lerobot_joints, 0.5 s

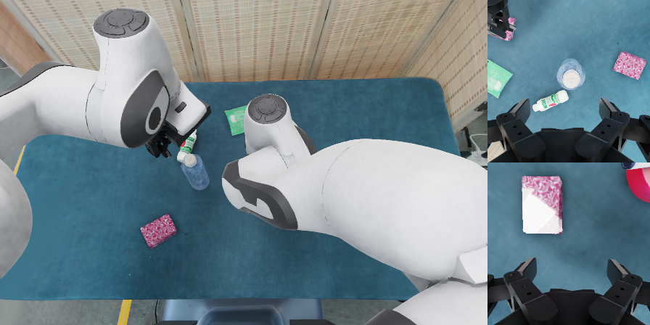R joints 11 17 8 -132 -8 150 37, 501 -76 83, 3 -2 -100, -83 -56 -1, 85. L joints -9 0 -5 -125 0 126 70, 517 121 251, 0 0 -100, -78 62 0, 85. Camera 213 -37 843, 38 2 -92, -1 -100 -3
{"right_j1.pos": 11.4, "right_j2.pos": 17.0, "right_j3.pos": 7.9, "right_j4.pos": -132.4, "right_j5.pos": -8.0, "right_j6.pos": 150.1, "right_j7.pos": 36.8, "right_grip.pos": 100, "left_j1.pos": -9.3, "left_j2.pos": 0.3, "left_j3.pos": -4.6, "left_j4.pos": -125.2, "left_j5.pos": 0.1, "left_j6.pos": 125.6, "left_j7.pos": 69.6, "left_grip.pos": 100}

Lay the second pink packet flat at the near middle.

{"right_j1.pos": 6.6, "right_j2.pos": 26.9, "right_j3.pos": 7.9, "right_j4.pos": -118.8, "right_j5.pos": -6.1, "right_j6.pos": 145.3, "right_j7.pos": 28.3, "right_grip.pos": 100, "left_j1.pos": -9.3, "left_j2.pos": 0.3, "left_j3.pos": -4.6, "left_j4.pos": -125.2, "left_j5.pos": 0.1, "left_j6.pos": 125.6, "left_j7.pos": 69.6, "left_grip.pos": 100}
